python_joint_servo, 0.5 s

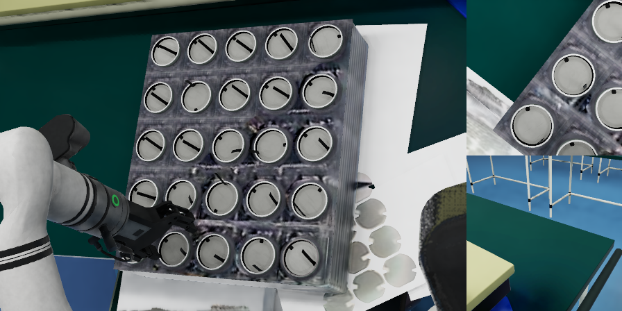R joints 12 116 -44 -115 -132 -92 147, 430 -317 200, 79 23 -58, 28 -96 1, 62. L joints -24 -76 78 86 123 116 -204, 284 412 121, -1 0 -100, 30 -96 0, 55. Camera -5 1 936, 39 32 -87, -20 -89 -42
right.servo_j([0.215, 2.020, -0.767, -2.009, -2.296, -1.609, 2.570])
right.gripper.move(0.062)
left.servo_j([-0.417, -1.322, 1.364, 1.499, 2.139, 2.028, -3.554])
left.gripper.move(0.055)

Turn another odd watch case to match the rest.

left.servo_j([-0.583, -1.342, 1.512, 1.486, 2.084, 1.998, -3.775])
left.gripper.move(0.054)
